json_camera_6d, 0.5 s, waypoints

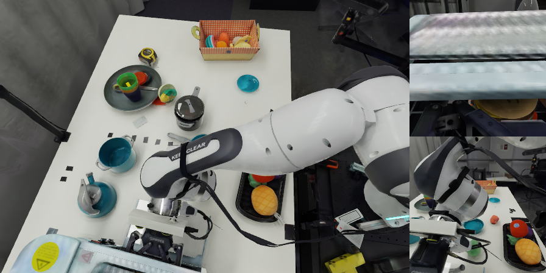R -145 364 584, -22 96 -15, -97 -20 11, 83. Camera 832, 0 -44 -90
{"arm": {"position": [-0.145, 0.364, 0.584], "rotation": [-0.078, -0.173, -0.982, -0.973, -0.203, 0.113], "gripper": 0.083}}

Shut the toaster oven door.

{"arm": {"position": [-0.136, 0.332, 0.598], "rotation": [-0.073, -0.160, -0.984, -0.970, -0.216, 0.108], "gripper": 0.083}}
